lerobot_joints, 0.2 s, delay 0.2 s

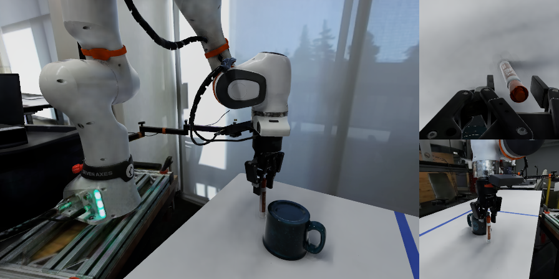R joints -6 3 14 -153 -3 157 51, 412 66 92, 0 0 -100, 64 77 0, 50. Camera 357 -493 399, -16 94 -30, 99 17 0
{"j1.pos": -5.9, "j2.pos": 2.9, "j3.pos": 14.4, "j4.pos": -153.4, "j5.pos": -2.9, "j6.pos": 156.7, "j7.pos": 50.6, "grip.pos": 57}

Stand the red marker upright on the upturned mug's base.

{"j1.pos": -5.9, "j2.pos": 2.9, "j3.pos": 14.4, "j4.pos": -153.4, "j5.pos": -3.0, "j6.pos": 156.8, "j7.pos": 50.8, "grip.pos": 8}
